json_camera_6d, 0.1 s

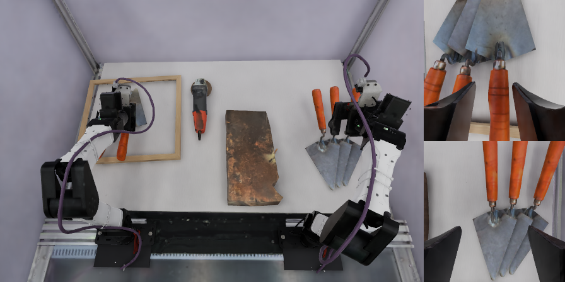R 425 -61 867, -2 -40 92, 100 -5 0, 88. L -332 -71 1020, -15 -28 95, 98 6 18, 50. Camera 964, -3 -47 -88
{"right": {"position": [0.425, -0.061, 0.867], "rotation": [-0.046, -0.914, -0.403, 0.999, -0.050, 0.000], "gripper": 0.088}, "left": {"position": [-0.332, -0.071, 1.020], "rotation": [0.107, -0.959, -0.263, 0.982, 0.061, 0.176], "gripper": 0.050}}

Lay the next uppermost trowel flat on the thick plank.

{"right": {"position": [0.425, -0.061, 0.867], "rotation": [-0.046, -0.914, -0.403, 0.999, -0.050, 0.000], "gripper": 0.088}, "left": {"position": [-0.333, -0.058, 1.042], "rotation": [0.120, -0.965, -0.234, 0.974, 0.069, 0.215], "gripper": 0.050}}
